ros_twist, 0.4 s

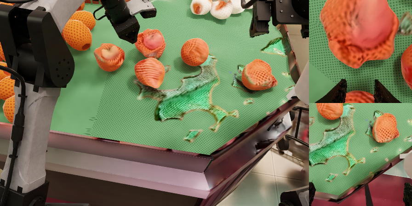R 277 -221 311, 49 1 -87, -2 -100 -2, 94. L 496 95 145, 25 -21 -95, -88 -46 -13, 32. Camera -84 -8 559, 61 4 -79, 3 -100 -3

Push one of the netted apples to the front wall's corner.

right_twist: {linear: {x: 0.000, y: 0.000, z: 0.000}, angular: {x: 0.00, y: 0.00, z: 0.00}}
right_gripper: {position: 0.094}
left_twist: {linear: {x: 0.005, y: 0.001, z: -0.099}, angular: {x: 0.04, y: 0.12, z: -0.01}}
left_gripper: {position: 0.032}
